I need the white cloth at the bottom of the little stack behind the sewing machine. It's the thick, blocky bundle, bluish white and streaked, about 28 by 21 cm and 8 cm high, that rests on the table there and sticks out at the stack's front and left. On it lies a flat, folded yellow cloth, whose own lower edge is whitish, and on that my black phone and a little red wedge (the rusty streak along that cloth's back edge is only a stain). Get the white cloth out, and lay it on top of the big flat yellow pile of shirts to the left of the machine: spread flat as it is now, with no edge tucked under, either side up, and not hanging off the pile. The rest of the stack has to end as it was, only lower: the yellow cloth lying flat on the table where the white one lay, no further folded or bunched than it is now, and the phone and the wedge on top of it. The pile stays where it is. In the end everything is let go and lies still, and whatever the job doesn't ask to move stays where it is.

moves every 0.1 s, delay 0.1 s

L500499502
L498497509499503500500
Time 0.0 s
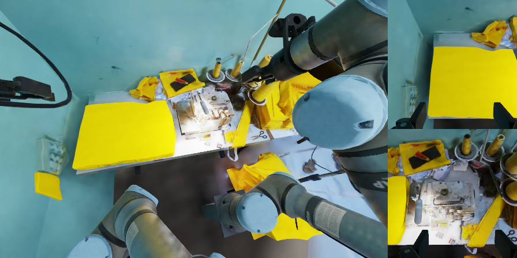C560 R559581344490588546598500520088 L407579311490587548598500521087

L496493520498506500500
L495491533497509500500
L495491546496511501500
L497493559495513501500
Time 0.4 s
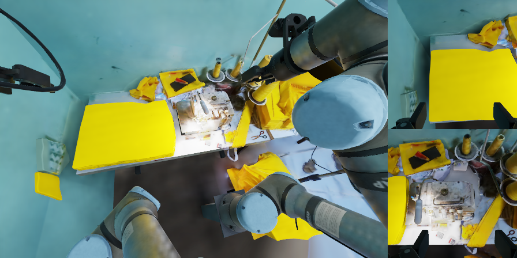C560 R559581344490588546598500520088 L405577322494589546599501511087

L502497573495516502500
L510504585494517502500
L520514597494519503500
L533524605493519503500
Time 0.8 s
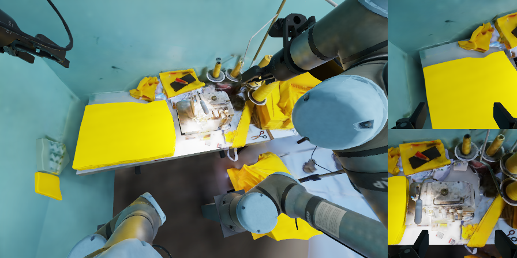C560 R559581344490588546598500520088 L408578352501592539599504490087

L549536611494520503500
L566547612494521504500
L582558609494521505500
L596567601494521505500
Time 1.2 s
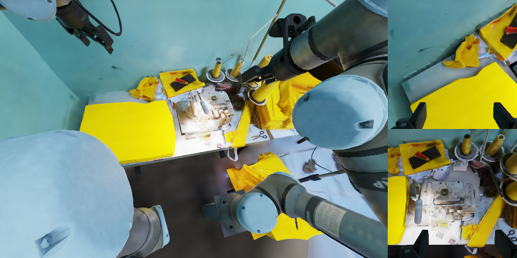C560 R559581344490588546598500520088 L429593392505595531593507464087

L607574589495519505500
L612578574496519505500
L614579558497517505500
L609576543497516505500
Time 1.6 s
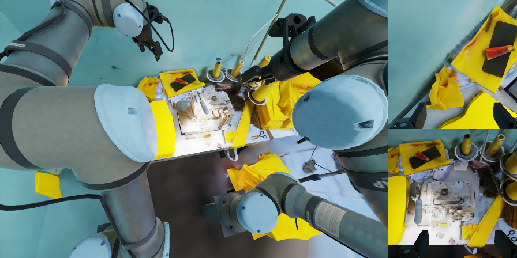C560 R559581344490588546598500520088 L469621422506597524581510442087

L599570530498513504500
L582559519499511504500
L562545510499508503500
L539528505499505502500
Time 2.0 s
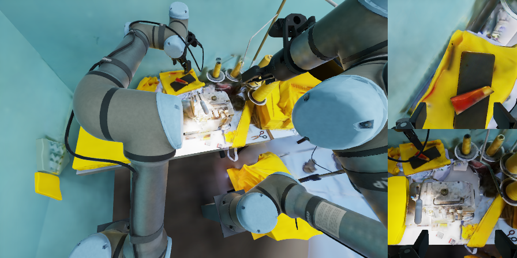C560 R559581344490588546598500520088 L500643430504598522571512430087

L517512502
L505504500
hold
hold
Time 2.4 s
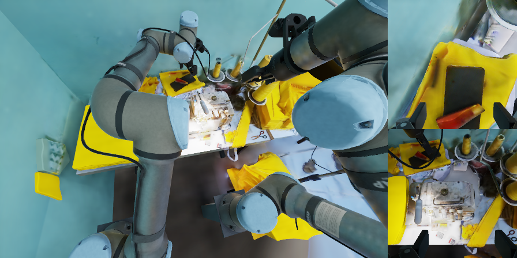C560 R559581344490588546598500520088 L505646431504598521570512429087

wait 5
L501506500500501500500
L501512499500503500500
L502517498501504500500
L502516498501503500500
L502514499501503500500
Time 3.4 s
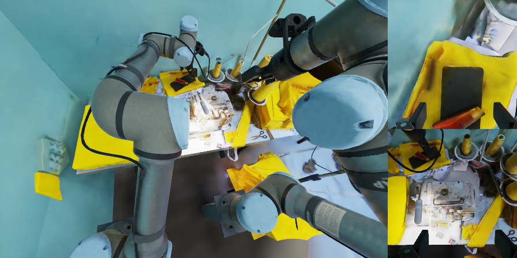C560 R559581344490588546598500520088 L505652430505598521567513427087

L502512500
L502514499500503500500
L501515500500502500495
L501514501500501500495
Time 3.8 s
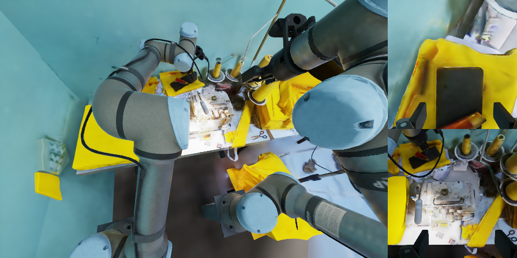C560 R559581344490588546598500520088 L506656430505597522565513425087

L501514503500500500495
L501514503
L501509502
L500503501
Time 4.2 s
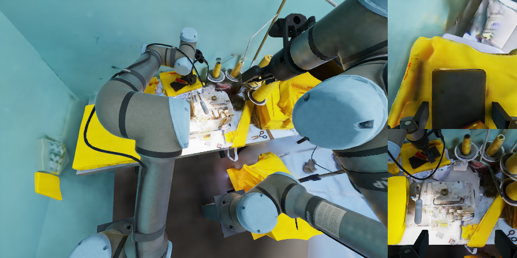C560 R559581344490588546598500520088 L506661431505597522565513425082

L500500500500500500467
L500500500500500500467
L500500500500500500469
L500500500500500500480
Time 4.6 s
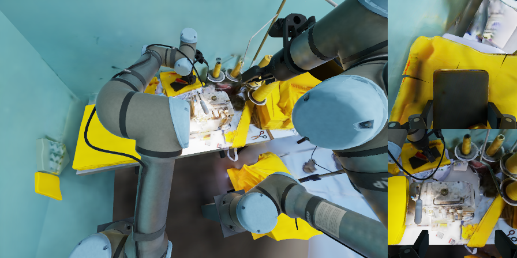C560 R559581344490588546598500520088 L506661431505597522565513425070

L500500500500500500480
L500500500500500500480
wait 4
L500494500
L500488500
L500482500
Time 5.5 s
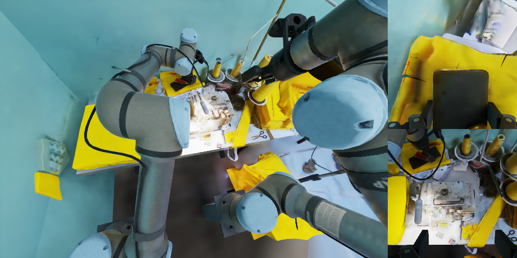C560 R559581344490588546598500520088 L506660431505598521565513425070

L500479501
L500482501
L500482501
L500481500
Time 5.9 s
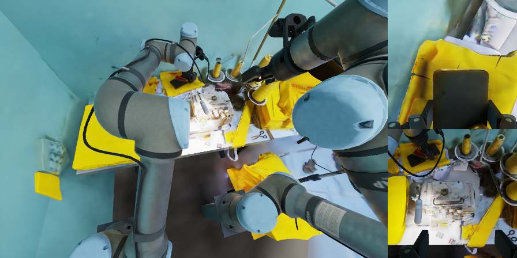C560 R559581344490588546598500520088 L506655431505598521565513425070

L500479500
L500479500
L500482501
L500488501
